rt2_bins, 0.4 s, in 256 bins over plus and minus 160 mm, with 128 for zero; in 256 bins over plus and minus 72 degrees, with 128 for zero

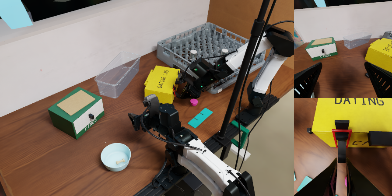R 266 -41 69, 52 35 -78, 57 -82 1, 18. L 242 245 159, 99 -1 -16, -2 -100 -6, 96. Camera -356 698 881, 58 -48 -66, -63 -77 0

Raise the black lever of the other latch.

0 131 132 140 104 161 124 223 128 128 128 128 128 128 1
